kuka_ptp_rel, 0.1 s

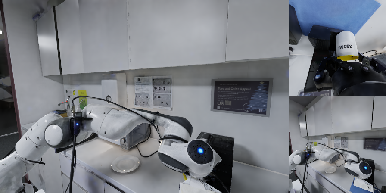R joints -52 45 -15 -67 58 109 -98, 514 -616 114, 65 19 -73, -26 97 2, 82. Camera -96 -779 574, 80 59 -13, 59 -80 -2

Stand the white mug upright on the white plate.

PTP_REL {A1 0.57, A2 -2.37, A3 0.11, A4 -3.45, A5 -0.36, A6 0.62, A7 -0.85}
GRIP(41.7)
